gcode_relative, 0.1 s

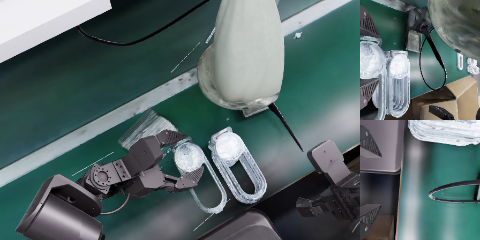R 103 -320 50, 20 -1 -98, 8 -100 2, 82. L 304 -103 130, 2 -77 -64, -100 1 -4, 71. Camera 146 11 1051, 25 -14 -96, -49 -87 0

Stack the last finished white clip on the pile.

T2 G91 G1 X-3.1 Y-9.3 Z2.4 A-0.1 B0.1 C0.2 S57.1
